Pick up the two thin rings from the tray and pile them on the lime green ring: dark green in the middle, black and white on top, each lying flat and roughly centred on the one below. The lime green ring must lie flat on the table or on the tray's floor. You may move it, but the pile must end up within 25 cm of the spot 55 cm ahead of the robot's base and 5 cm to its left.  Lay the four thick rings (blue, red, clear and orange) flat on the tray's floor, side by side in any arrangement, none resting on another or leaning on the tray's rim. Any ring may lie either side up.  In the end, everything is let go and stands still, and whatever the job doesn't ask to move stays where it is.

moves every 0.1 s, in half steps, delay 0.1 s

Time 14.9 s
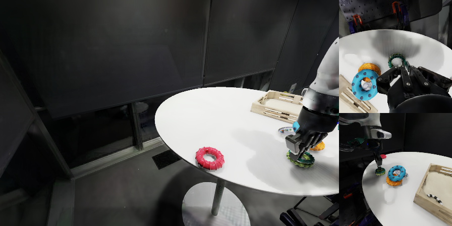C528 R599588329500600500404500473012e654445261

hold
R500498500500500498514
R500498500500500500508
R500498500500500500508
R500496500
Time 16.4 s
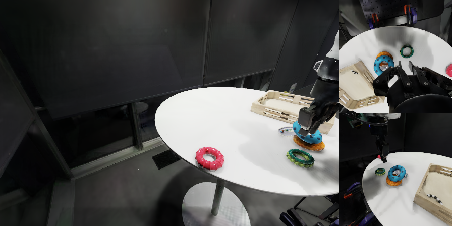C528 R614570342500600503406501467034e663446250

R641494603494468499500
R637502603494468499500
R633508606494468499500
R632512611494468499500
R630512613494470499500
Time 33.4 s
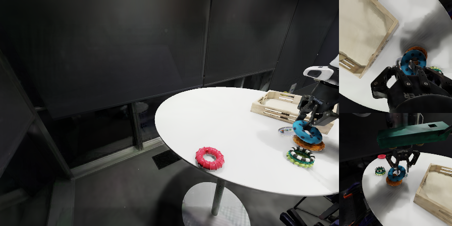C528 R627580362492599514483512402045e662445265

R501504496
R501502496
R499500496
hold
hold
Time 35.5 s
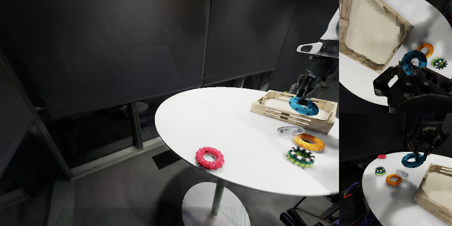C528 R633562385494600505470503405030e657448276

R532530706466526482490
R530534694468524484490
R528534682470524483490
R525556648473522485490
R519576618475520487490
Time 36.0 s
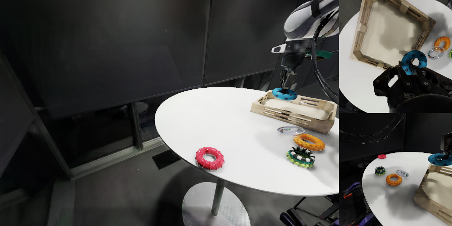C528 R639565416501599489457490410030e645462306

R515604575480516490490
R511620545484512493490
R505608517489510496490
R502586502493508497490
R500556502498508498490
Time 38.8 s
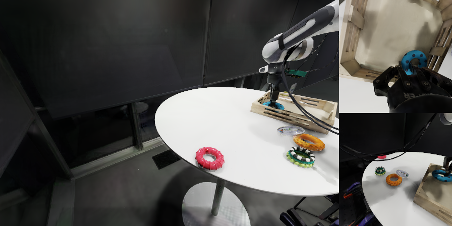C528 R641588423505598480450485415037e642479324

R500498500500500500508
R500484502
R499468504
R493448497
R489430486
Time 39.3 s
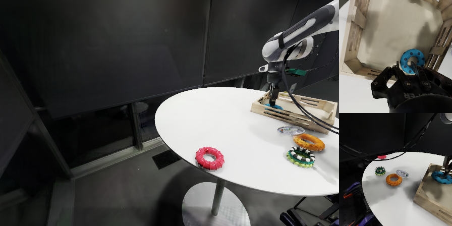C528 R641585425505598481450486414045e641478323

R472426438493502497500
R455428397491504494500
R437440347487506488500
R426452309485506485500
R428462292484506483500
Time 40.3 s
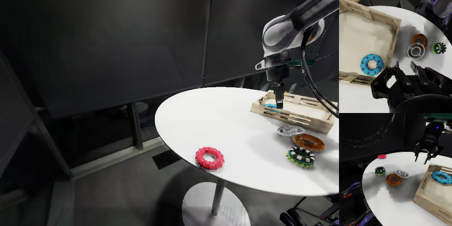C528 R620572382520593468443485420045e638459300

R510524425495504497500
R516526456
R513516475
R511508484
R507502486
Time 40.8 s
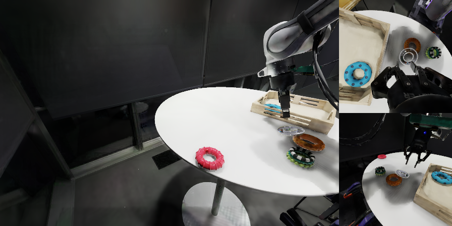C528 R621576374521591466441484421045e639456296

R508500488
R508500488
R508500488
R504498491
R501498494
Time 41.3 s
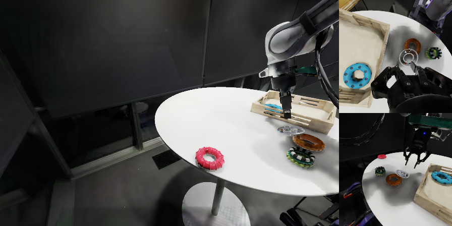C528 R622577373521592466441484421045e639456295

R497498496
hold
hold
hold
hold
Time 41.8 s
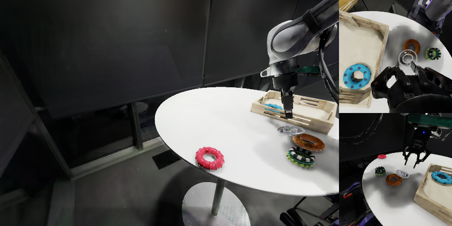C528 R622576372520592466441484421045e640455294

hold
hold
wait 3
R515526495504514497500
R530552488507530495500
R530570478507530495500
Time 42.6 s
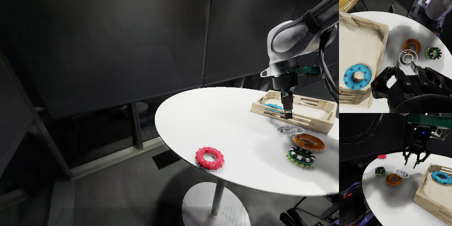C528 R623578372520592467437487424045e640455295

R523578471505526495500
R509562474502516498500
R498544482500510500500
R494524489
R493512493
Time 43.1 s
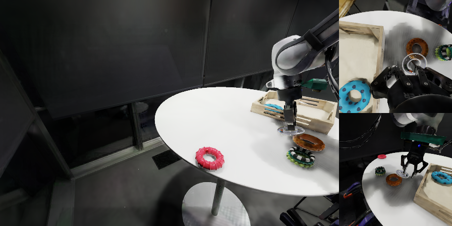C528 R628589369520592467429491430045e640456296

R491506496
R489504496
R489502496
R489502496
R491502496
R491502498
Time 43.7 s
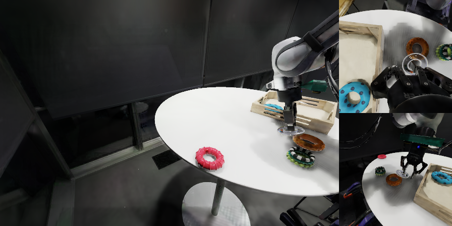C528 R627589368519592467429490431045e639456296

R494502499
hold
hold
hold
hold
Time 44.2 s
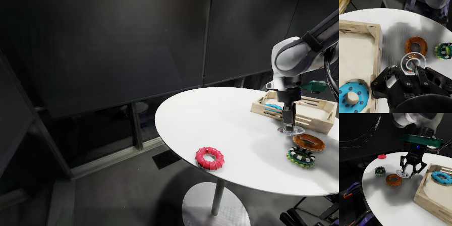C528 R626589368518593467428490431045e639456296

hold
hold
hold
hold
hold
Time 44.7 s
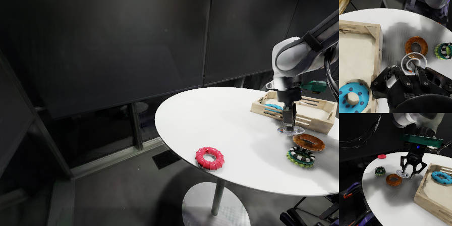C528 R626589368518593467428489431045e640456296

R500502500500498500460
R502502500500498500460
R502500500500498500460
R502500500500498500469
R502498500500498500478
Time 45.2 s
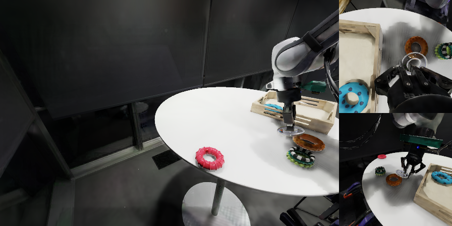C528 R626590368518593467428489431023e639456296

R502498500500498500478
R498478509500498500478
R495458515
R511420537505500503490
R530386551509500506490
R580378564516500509490
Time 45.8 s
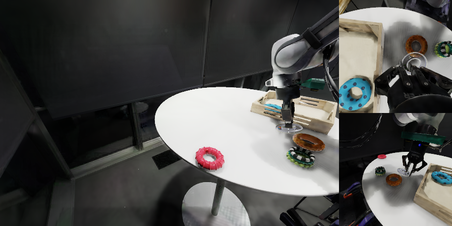C528 R626584373516594470429490431023e642455295

R623384567520498510490
R653402564523498512490
R661418562523498512490
R645434555523498512490
R628444550522498510490
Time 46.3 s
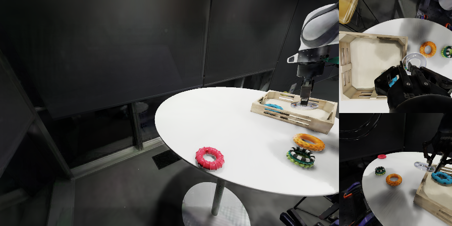C528 R651567387508598483429494430023e652451289

R595472538520498508490
R569496531516498507490
R543552520516498509490
R525598513516498511490
R513624506514498507490
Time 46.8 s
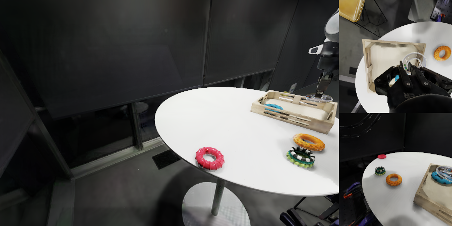C528 R666566394503600495429499429023e656451289

R506632501509498504490
R500606500
R494576501
R493546505
R495526505
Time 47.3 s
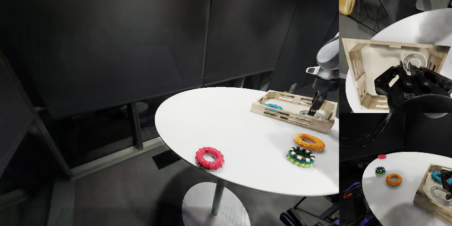C528 R667588393501600499430500429023e654454297

R497512505
R497506505
R496502503
R496500503
R496500503
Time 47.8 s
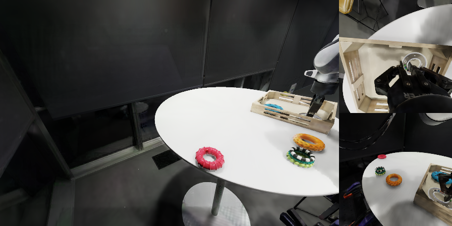C528 R667590394501600500430501429023e653455299

R496500503
hold
hold
hold
hold
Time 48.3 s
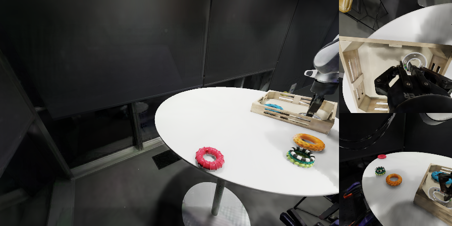C528 R667590394500600500430500429023e653455299

R500500500500500500523
R500500500500500500523
R500498500500500500523
R500498500500500500515
R500482500500500500505
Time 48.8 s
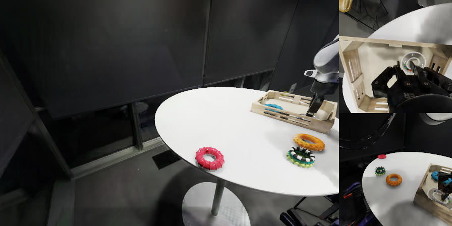C528 R667590394500600500430500429046e654455298

R500468500
R495438495
R489412488
R468400460498510500500
R446398433496518499500
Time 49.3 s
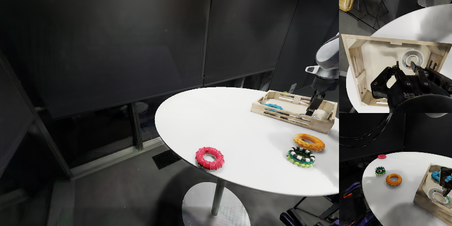C528 R665583395499600502430501429046e655453293

R412424393496528499500
R387452361495532497500
R375478341496536499500
R374490335498536498500
R383494342500538498500
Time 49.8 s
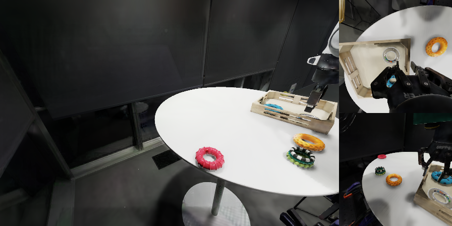C528 R645575376499600499418498443046e658447276

R389492353502538498500
R398494365502536498500
R406498374504534497500
R432502403504526497500
R455508427504520497500
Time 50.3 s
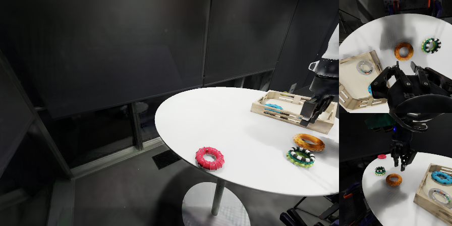C528 R623575353498600498408498460046e661445262

R481508457504514497500
R495510474504510497500
R502506487502506498500
R502502491
R501498494
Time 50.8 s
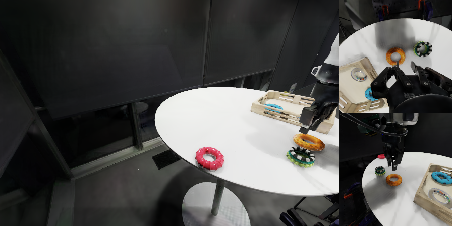C528 R620577348498600499407498464046e662445258

R501498494
R501498494
R503498495
R503498495
R504498497
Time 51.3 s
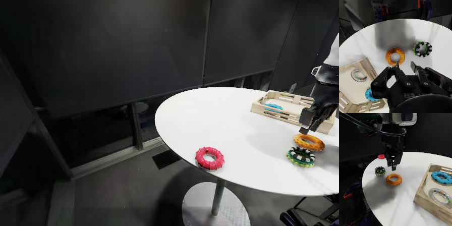C528 R620577348499600499406499465046e662445258

R504498499
R504498499
hold
hold
hold
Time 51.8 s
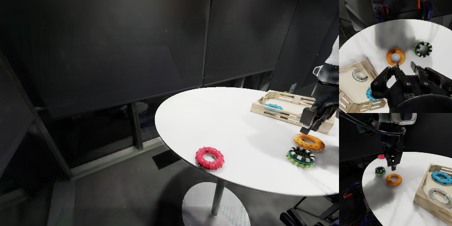C528 R621577347499600500406499465046e662445258

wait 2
R502530498
R501560496
R500578498
R498588502
R497574507
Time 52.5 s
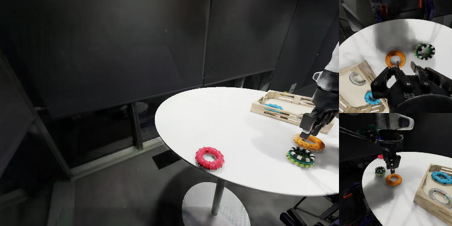C528 R621584346499600500406499465046e661445261

R498556511
R496536511
R496522511
R496514511
R494510511
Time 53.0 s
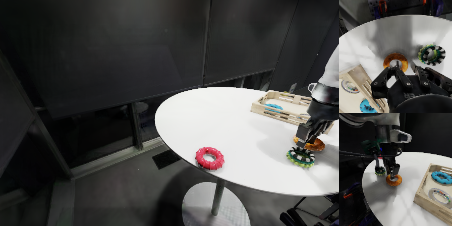C528 R621590346500600499406500465046e657445268

R494508511
R494508511
R496508511
R496508509
R495506507
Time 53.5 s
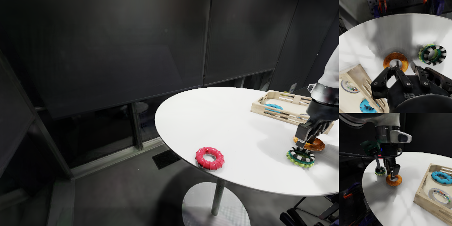C528 R621591346500600500406500465046e656445268

R495504507
R497500505
hold
hold
hold
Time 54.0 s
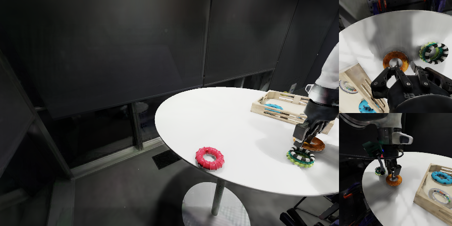C528 R621592347500600500406499465046e656446270

R501498496
R501498496
R501498496
R501498496
R501498496
R501498496
R501498496500500498460
R501500496500500498460
R501498496500500498460
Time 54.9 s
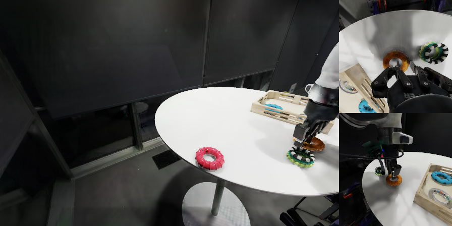C528 R621592347500600500406499465033e655446270

R501498496500500498468
R501498496500500498476
R501496496500500498477
R502472498500500498477
R502448500
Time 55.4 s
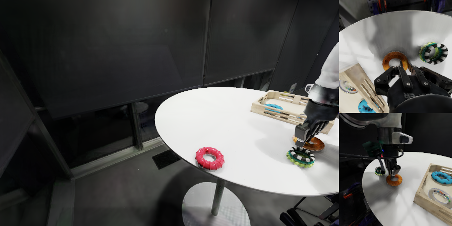C528 R620591347500600499406500465024e657445268

R511408524
R518378549
R534382591
R548400621
R566440656
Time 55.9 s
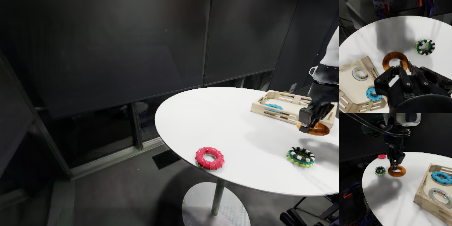C528 R622573354499600500406499466024e660445263

R574474681
R576506699
R574528708
R566540711495498497490
R564544712495498497490
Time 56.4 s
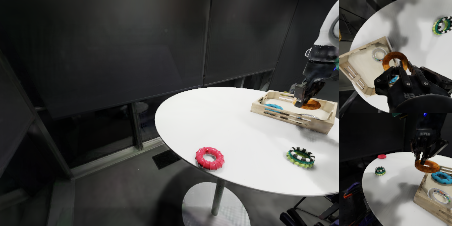C528 R635567381499600502406500466024e657447275

R562544710
R564542710
R563550706
R560560700
R551580673
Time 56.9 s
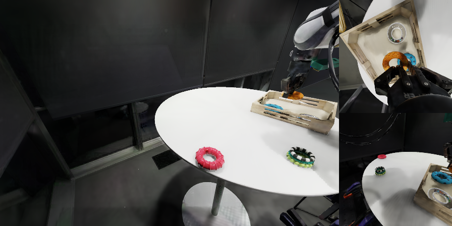C528 R649571417501600501406501466024e650459303

R538596650
R521602604
R508600570
R498580539
R494560524
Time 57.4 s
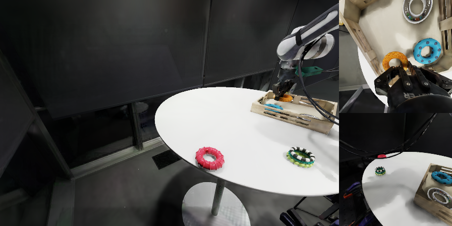C528 R654586432502600499406502466024e649473320

R496538519
R498526519
R500522520503498505490
R500520520
R502520520
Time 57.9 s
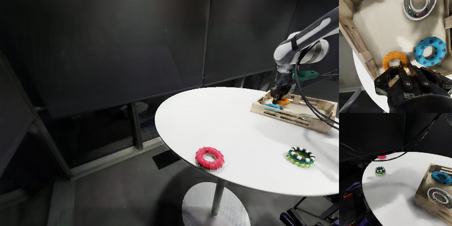C528 R653588432502600498406501466024e648476322

R502522520
R502522518
R501520516
R501516514
R500508510
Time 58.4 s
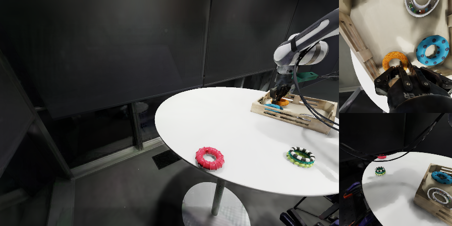C528 R653591434500600499406499465024e649477323

R499502504
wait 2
R500498498
R502498498
R502498498
R502498498
R502498498
R499498496
R499498496
R499496496500500498522
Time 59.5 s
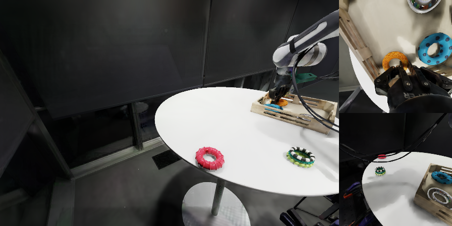C528 R653591435500600499406500465024e649478324

R499496496500500498522
R499496496500500498522
R499494496500500498513
R499478496
R499462496
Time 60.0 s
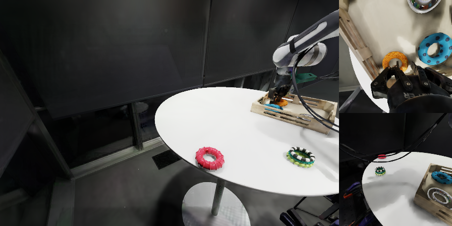C528 R653591435500600500406500465045e649478324

R492436489
R484416479
R453414448
R427420419
R393446382495502495500
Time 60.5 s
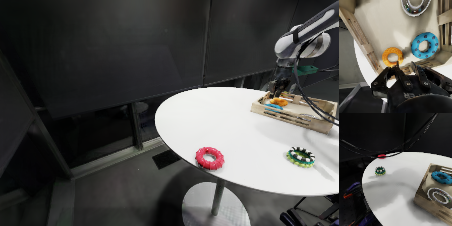C528 R647578434498600502407499464045e648472318

R370466357495504495500
R363486346497504495500
R368496349499504494500
R377500353
R383500360
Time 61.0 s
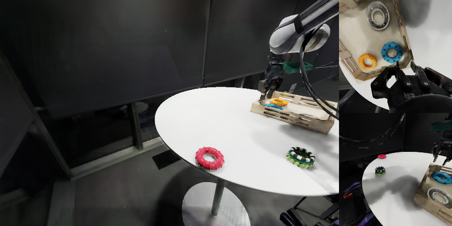C528 R621574414499600499407498464045e642461306

R386498366
R386496368
R387494371
R385494374
R386494378
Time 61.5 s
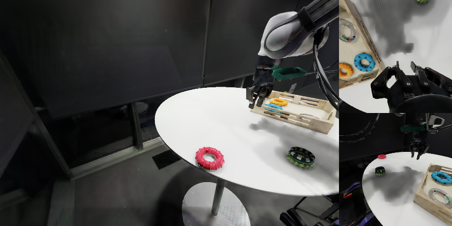C528 R593574389499600498407498464045e639455293

R387496380504504497500
R387496382504504497500
R387498384503504495500
R386496388503504495500
R385498390503504495500
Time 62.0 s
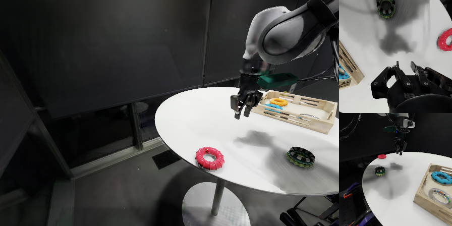C528 R567574366499600498407498464045e635452285

R383498393503504495500
R383498395505504495500
R380500397505504495500
R377500402503504495500
R378508410503506495500
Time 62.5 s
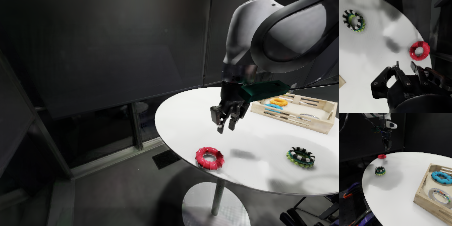C528 R543572342498600499407498463045e630453280

R382516417503506495500
R409522441503506493500
R431526463501504494500
R463526489501504494500
R483526505501504494500
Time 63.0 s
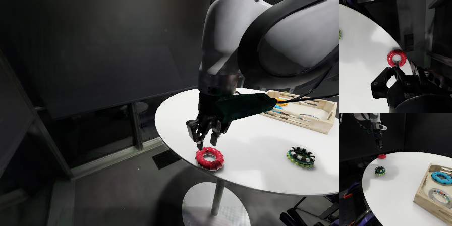C528 R526574328497600499407497464045e623455279

R494520513503504493500
R498512513503504493500
R498508513503504493500
R498506513503504495500
R500506512503504493500
